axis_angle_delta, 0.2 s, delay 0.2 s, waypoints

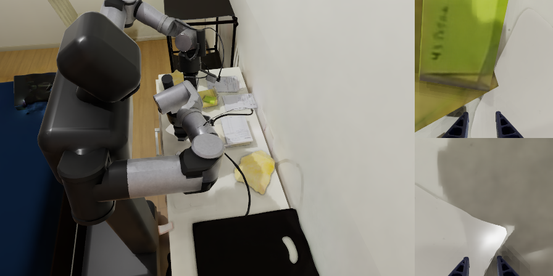R 232 127 16, 12 20 -97, -16 -96 -22, 24. L 285 296 17, 3 -36 -93, -21 -91 35, 25. Camera 222 -541 879, 9 60 -80, 99 -15 0

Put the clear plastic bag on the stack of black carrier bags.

right position: 1.0 -0.2 -0.2; rotation: -0.78 -0.17 0.60 0.7; gripper: 2.5
left position: -0.9 -0.7 -0.3; rotation: -0.58 0.81 -0.08 0.3; gripper: 2.5
